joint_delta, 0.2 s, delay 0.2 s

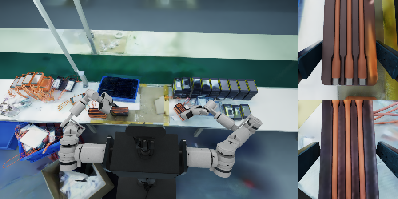R joints -42 44 26 -101 53 60 16, 476 -301 55, 43 28 -86, 56 -83 1, 83. L joints -122 -65 129 -87 -63 82 56, 467 294 54, -1 -49 -87, -100 0 1, 71. Camera -181 -25 1349, 51 2 -86, 4 -100 0

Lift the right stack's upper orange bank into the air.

R500501500500499500500443 L500500503496504501494523
